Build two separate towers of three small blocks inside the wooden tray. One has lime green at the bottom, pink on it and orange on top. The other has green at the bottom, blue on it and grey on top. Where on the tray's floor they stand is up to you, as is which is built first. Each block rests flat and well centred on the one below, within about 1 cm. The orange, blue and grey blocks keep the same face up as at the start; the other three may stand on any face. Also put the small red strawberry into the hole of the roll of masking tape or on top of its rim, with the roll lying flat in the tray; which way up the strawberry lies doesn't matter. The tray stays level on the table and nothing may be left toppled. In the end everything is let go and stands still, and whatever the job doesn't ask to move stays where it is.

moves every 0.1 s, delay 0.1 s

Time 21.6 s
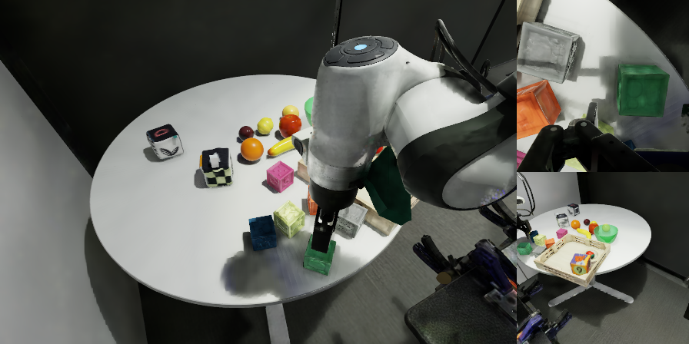C545 R520618318499600500464499407080e601470305

R495506493500501500500
R495506494
R495506494
R496504495
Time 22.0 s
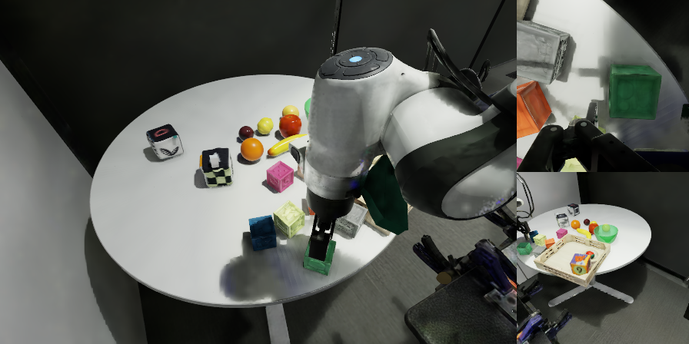C545 R519620316499600499465499407080e600471305

R497502497
hold
hold
hold
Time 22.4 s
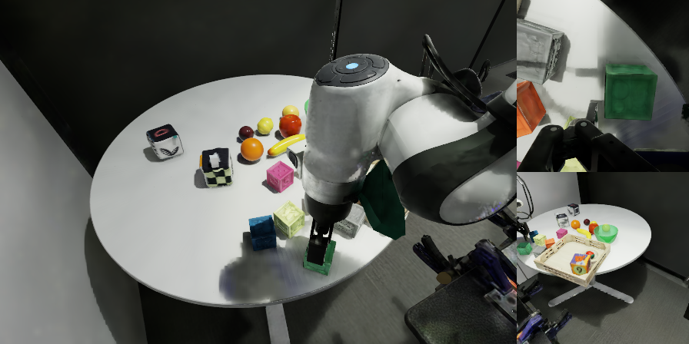C545 R518621315499600499464499407080e599472306

hold
hold
hold
hold
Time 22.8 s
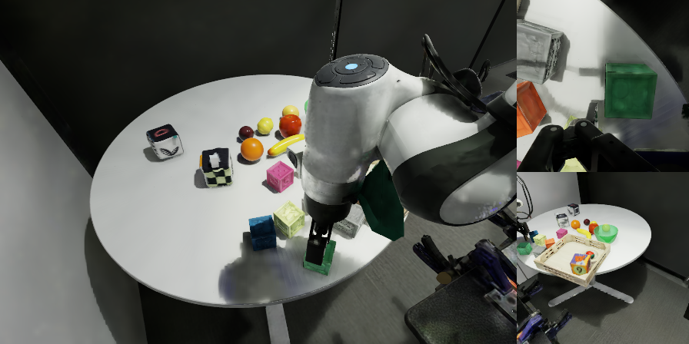C545 R518621315499600499463499407080e598472306

hold
hold
R503510501501501499500
R504518502501502499500
R503523501
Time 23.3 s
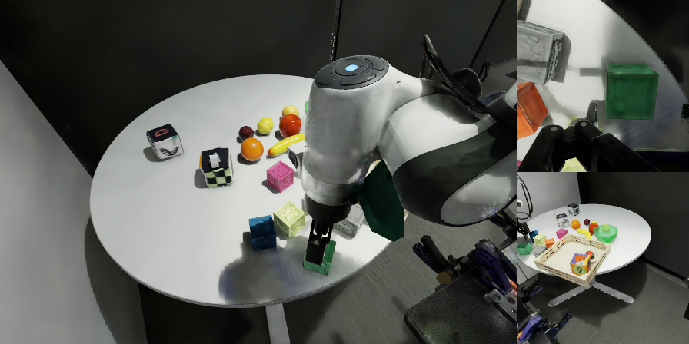C545 R519621315500600500463500407080e598473306

R501524499
R499522498
R497519499
R496516499
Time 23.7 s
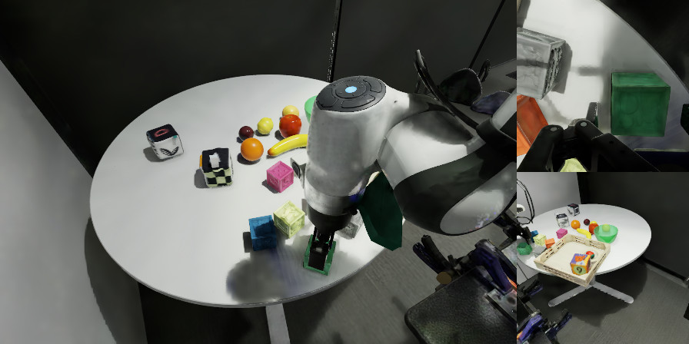C545 R520628316501600501462501408080e595475307

R496514499
R496513498
R497512498
R497511498
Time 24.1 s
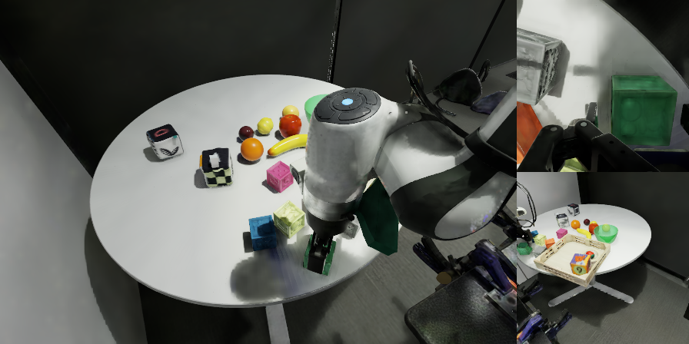C545 R520631316501600501462501408080e593478309

R497508498
R497506499
R497504499
R497503499
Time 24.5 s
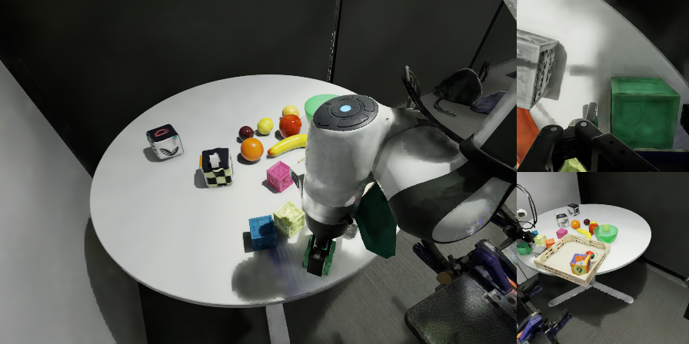C545 R520633316501600501462501408080e592479309

R498502499
R498502498
R499502498
R499502499
hold
